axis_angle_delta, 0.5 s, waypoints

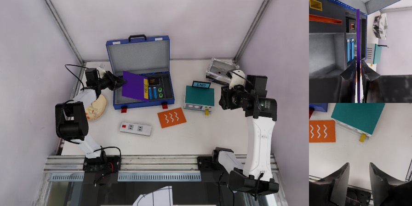R 219 -304 286, 68 18 -71, 25 -97 0, 32. L 432 202 160, 67 -64 -38, 6 -47 88, 5. Camera -179 -3 962, 50 3 -86, 0 -100 -3

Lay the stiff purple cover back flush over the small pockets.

right position: 0.0 0.0 0.0; gripper: 3.3
left position: 2.9 -8.2 1.2; rotation: -0.05 -0.87 0.50 5.5; gripper: 0.0
